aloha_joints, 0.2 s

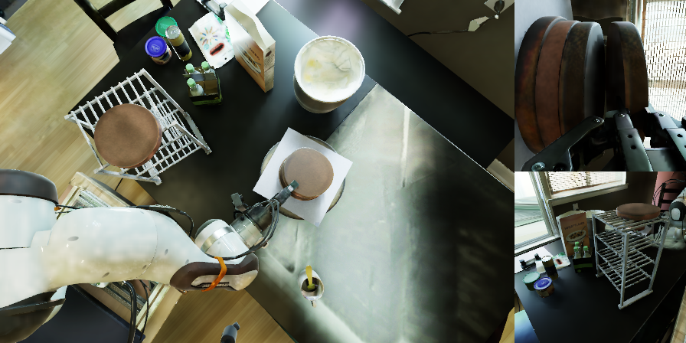R joints -25 31 -26 -133 144 107 -67, 508 -420 213, 96 -24 -15, 14 -4 99, 17. Camera 430 -375 968, 7 9 -99, 54 -84 -4
[-0.443, 0.536, -0.445, -2.323, 2.514, 1.865, -1.176, 0.19]

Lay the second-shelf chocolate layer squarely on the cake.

[-0.444, 0.524, -0.446, -2.333, 2.512, 1.864, -1.179, 0.19]
